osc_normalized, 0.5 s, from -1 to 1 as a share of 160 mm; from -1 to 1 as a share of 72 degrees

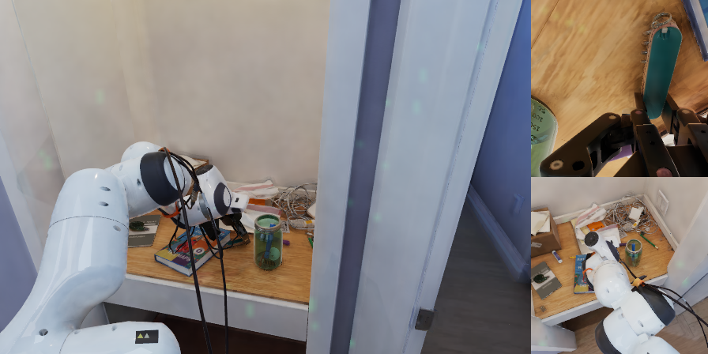R 715 308 15, 36 -19 -91, 46 89 0, 20. Camera -78 -345 761, 74 52 -43, 58 -82 0

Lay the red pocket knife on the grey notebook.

[-0.023, -0.039, 0.270, -0.005, 0.008, 0.023, 0.99]
